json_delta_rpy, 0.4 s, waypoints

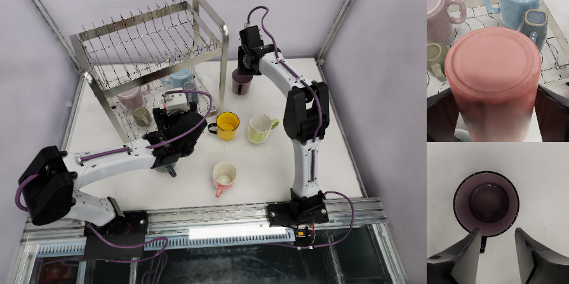R 544 -186 141, 69 -8 -72, -9 -100 2, 39. L 308 91 198, 95 18 -24, 18 -98 -2, 76. Camera -155 -4 857, 47 -3 -88, -6 -100 0

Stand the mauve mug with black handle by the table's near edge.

{"right": {"position": {"x": 36.8, "y": -28.4, "z": -22.6}, "rotation": {"roll": 0.6, "pitch": -0.9, "yaw": 0.8}}, "left": {"position": {"x": 23.7, "y": 4.3, "z": 8.7}, "rotation": {"roll": -0.9, "pitch": -7.4, "yaw": 3.3}, "grip": 0.62}}
